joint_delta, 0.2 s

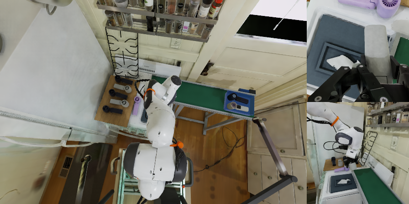R joints -5 0 -1 -137 27 129 56, 474 18 159, -3 36 -93, 99 15 2, 39. Camera 132 -7 1152, 31 3 -95, 6 -100 -1

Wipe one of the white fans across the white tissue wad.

R503494503510380527626461
